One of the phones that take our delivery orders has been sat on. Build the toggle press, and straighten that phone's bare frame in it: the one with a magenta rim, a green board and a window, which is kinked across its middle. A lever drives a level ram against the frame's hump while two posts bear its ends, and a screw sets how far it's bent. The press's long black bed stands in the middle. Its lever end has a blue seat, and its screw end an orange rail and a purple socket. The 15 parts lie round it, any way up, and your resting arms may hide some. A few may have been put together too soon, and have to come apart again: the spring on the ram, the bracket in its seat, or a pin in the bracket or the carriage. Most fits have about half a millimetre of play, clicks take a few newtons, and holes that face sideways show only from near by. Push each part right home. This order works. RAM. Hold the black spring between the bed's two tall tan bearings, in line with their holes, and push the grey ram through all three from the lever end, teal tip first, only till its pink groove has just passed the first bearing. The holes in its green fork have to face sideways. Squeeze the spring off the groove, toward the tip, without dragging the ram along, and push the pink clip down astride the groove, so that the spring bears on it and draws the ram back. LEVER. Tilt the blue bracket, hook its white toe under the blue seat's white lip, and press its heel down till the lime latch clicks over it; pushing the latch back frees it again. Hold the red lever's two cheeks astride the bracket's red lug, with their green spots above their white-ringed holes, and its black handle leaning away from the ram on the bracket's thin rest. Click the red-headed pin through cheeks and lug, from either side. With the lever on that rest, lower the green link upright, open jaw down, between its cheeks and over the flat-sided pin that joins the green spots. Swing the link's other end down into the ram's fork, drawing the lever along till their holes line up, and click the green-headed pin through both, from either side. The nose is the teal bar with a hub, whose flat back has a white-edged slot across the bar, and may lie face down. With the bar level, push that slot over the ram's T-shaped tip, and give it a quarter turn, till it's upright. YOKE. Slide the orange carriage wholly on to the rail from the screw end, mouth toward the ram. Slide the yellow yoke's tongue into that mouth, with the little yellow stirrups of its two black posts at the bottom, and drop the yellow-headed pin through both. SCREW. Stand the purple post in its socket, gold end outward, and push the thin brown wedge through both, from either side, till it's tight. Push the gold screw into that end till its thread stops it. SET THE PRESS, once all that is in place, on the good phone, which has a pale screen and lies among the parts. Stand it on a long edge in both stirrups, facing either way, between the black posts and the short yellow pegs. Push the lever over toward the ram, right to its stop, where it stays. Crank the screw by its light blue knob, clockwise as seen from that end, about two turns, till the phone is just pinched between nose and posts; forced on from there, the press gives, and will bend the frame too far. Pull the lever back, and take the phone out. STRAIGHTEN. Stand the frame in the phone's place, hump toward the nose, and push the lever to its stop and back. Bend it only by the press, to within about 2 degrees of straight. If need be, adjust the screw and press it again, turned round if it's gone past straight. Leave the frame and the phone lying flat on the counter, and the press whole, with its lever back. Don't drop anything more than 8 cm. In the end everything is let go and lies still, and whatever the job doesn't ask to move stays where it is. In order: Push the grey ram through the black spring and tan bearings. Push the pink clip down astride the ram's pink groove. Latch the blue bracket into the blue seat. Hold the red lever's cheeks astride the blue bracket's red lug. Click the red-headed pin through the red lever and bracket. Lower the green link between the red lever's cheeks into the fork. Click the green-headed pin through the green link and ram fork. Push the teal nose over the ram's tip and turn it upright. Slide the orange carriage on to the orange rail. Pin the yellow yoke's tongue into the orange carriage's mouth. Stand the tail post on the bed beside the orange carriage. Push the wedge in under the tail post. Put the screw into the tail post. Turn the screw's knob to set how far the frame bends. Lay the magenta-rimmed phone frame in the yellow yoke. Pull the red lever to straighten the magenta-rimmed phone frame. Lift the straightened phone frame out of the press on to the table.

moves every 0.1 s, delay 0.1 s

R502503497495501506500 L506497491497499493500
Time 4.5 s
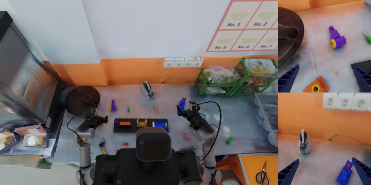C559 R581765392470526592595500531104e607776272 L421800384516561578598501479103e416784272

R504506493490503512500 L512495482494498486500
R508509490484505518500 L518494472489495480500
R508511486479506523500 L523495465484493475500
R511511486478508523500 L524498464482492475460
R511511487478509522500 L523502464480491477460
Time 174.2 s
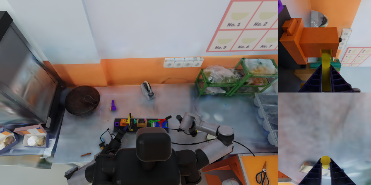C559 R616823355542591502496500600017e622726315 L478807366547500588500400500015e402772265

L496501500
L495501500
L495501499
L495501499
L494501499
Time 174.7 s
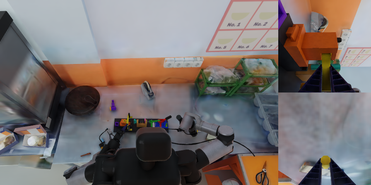C559 R616823355542591502496500600017e622726315 L476807366547500588500400500015e401770265

L495501500
L498501500
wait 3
L500500500
hold
L500499500500500500514
L500500500500500500509
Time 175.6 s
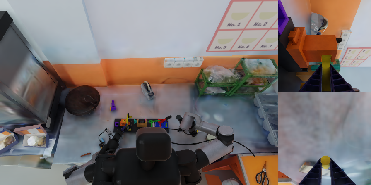C559 R616823355542591502496500600017e622726315 L474807366547500588500400500015e400770265

L500500500500500500507
hold
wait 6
R490491495 L496500493
R479482489500500502490 L493500486
R461473487501498505490 L485500480
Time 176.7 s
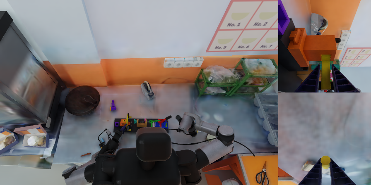C559 R613821353542591501496500600017e621725315 L473807364547500588500400499024e399768265

R451467485501497506490 L479500478499500501500
R443467488501496508490 L470500496497501505500
R442469491502496510490 L465499515496502508500
R443474495502497511490 L464492529496503513508
R444476497502497511490 L466491532494504517508
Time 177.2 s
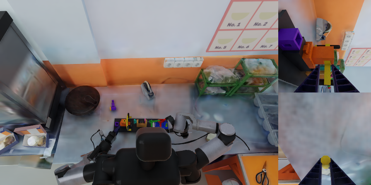C559 R590807347531595504493498600017e620721318 L461807362548506587507400503024e392757265

R448480500501497511490 L467486540493505522500
R451483501501497511490 L467486547490506527500
R451485502501498511490 L473486551490507529500
R449485503501497512490 L478490551490508530500
R446485505501498514490e484494514 L482495551489507529500e505500547
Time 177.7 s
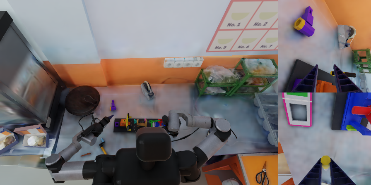C559 R563797347511599506490495599017e613720326 L444805382546542578550415517032e385740277

R443486506501498515490e484495514 L485498551490506530500e512504558
R439487507500498517490 L491506549489506530500
R435487508499499519490 L494511548489507530500
R435488511499499520490 L498515545489507528500
R435490511498499521490 L500519541489506527500
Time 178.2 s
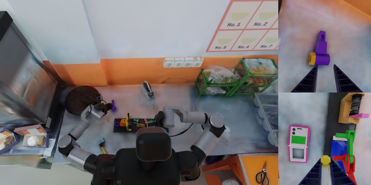C559 R529789351478597507488490599017e604722334 L437810409517579559591465521032e397744309

R435493513497500522490 L501517531492504521500
R435494515497501523490e484533507 L500513523494502516500
R439496516496502523490e485538505 L497511515495501511500
R440497516495502523490 L500507511497501507500
R448499517495502521490 L497503505499500504500
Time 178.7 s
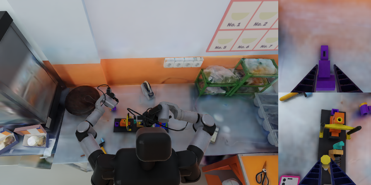C559 R496785359441581504492490599017e596735338 L438817421494587549599497517032e417745329

R454501516494502520490
R460503515494503519490
R464504514494503518490
R471504512495503514490
R477503512495503511490
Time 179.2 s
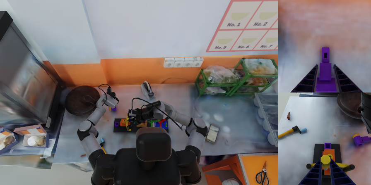C559 R473785367417556500498496600017e589750337 L438818422493587548599499517032e419745331

R483501508497502509490e487520494
R488502506498502506490e490516494
R494501503498501503490
R498500502
hold
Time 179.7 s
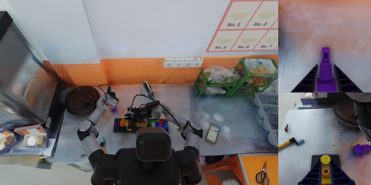C559 R467786370411546500500500600017e584757335 L438818422492587548599499517032e419745331

hold
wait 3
R500503501500500497490
R501506501500500494490
R500507500501499496490
R500507499
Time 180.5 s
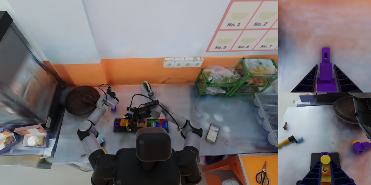C559 R467787371413549501501500600017e583756336 L438818422492587548599499517032e419745331

R501506499
R500503500
hold
hold
hold
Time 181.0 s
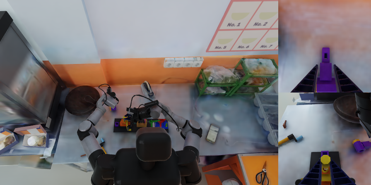C559 R467789370414550500500500600017e583757336 L438818422492587548599499517032e419745331

R500503499
R500504499
R500505499
R500505499
R500506500
R500506500
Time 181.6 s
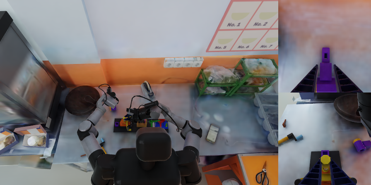C559 R467791370414550500500499600017e583757336 L438818422492587548599499517032e419745331

R500505500
R500505500
R500506500
R500506500
R501507500
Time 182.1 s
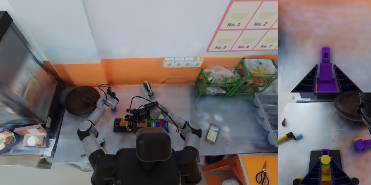C559 R467793370414550500500499600017e583759335 L438818422492587548599499517032e419745331

R501507500
R501508500
R500508500
R500508500
R501508500
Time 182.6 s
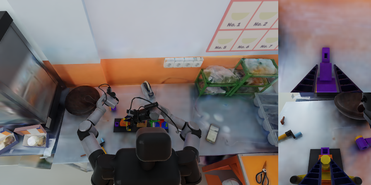C559 R467796370413550500500499600017e582760334 L438818422492587548599499517032e419745331

R501508500
R501508500
R501505500
R501502500
hold
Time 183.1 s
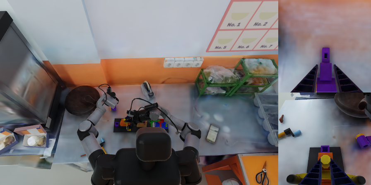C559 R467799370414550500500499600017e582761334 L438818422492587548599499517032e419745331

hold
R500501500499500499514
R500501500499500499509
R500500500500500500506
hold
hold
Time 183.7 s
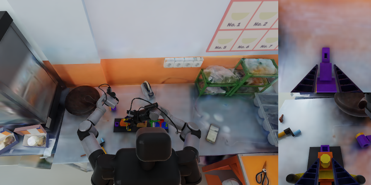C559 R467800370414551500500500600026e582761334 L438818422492587548599499517032e419745330

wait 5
R507496500 L501500494500500500509
R514491500 L502500489500500500509
R524484500498502500500 L504502484500501500505
R530479499495504500500 L505502483
R538469497486513501500 L504502486
